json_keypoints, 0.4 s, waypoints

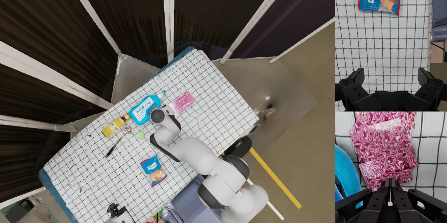R 599 -185 40, 0 -1 -100, -100 -1 0, 1. L 325 248 309, 0 1 -100, -100 3 0, 85. Camera 508 -176 1351, 8 -6 -99, -60 -80 0
{"right": {"points": [599.1, -183.6, 160.3, 609.3, -185.0, 40.2, 588.0, -185.1, 40.3]}, "left": {"points": [324.9, 246.9, 429.2, 272.6, 249.4, 309.2, 377.5, 246.2, 309.3]}}

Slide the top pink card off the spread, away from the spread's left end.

{"right": {"points": [589.6, -177.8, 135.9, 599.4, -177.8, 15.9, 579.4, -178.3, 15.9]}}
